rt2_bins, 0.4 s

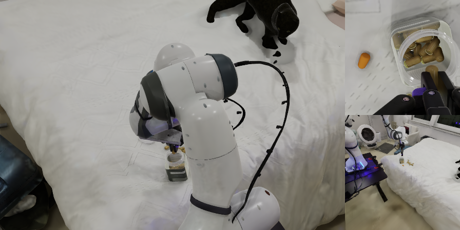R 544 -115 137, 0 -16 -99, 68 72 -12, 9. Camera -607 420 1454, 67 -31 -68, -42 -91 0

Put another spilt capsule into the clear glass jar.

0 127 131 128 127 128 128 254
